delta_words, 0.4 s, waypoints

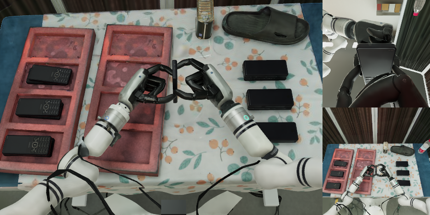R 9 706 411, -85 -53 1, 1 0 100, 58, tips -37 86 125, -51 134 138, -41 82 79, -53 83 61, -69 81 50. L -2 732 413, 91 -42 0, 1 1 100, 53, tips 35 86 122, 58 130 138, 53 77 89, 60 78 64, 75 77 52. Camera 890, -4 90 43, 100 4 0

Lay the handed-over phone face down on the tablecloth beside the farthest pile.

R up 1 tipaway 0 close 18t501501499i500498500 L up 1 tipaway 0 open 21t500500500i500502500
